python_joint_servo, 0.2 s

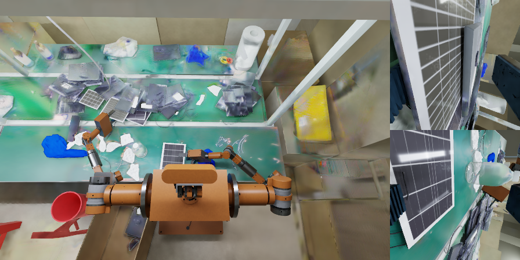R joints 114 -71 -140 -99 70 51 -136, 254 43 109, 7 87 -48, 4 48 88, 88. L joints -97 -74 62 -78 -71 55 -23, 582 578 51, 85 -33 -40, 40 -8 91, 64. Camera -33 -8 1342, 36 -1 -93, 0 -100 1
right.servo_j([1.992, -1.240, -2.443, -1.727, 1.229, 0.887, -2.373])
right.gripper.move(0.088)
left.servo_j([-1.685, -1.294, 1.086, -1.353, -1.233, 0.963, -0.400])
left.gripper.move(0.064)

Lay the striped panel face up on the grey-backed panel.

left.servo_j([-1.683, -1.298, 1.068, -1.344, -1.282, 0.961, -0.351])
left.gripper.move(0.023)
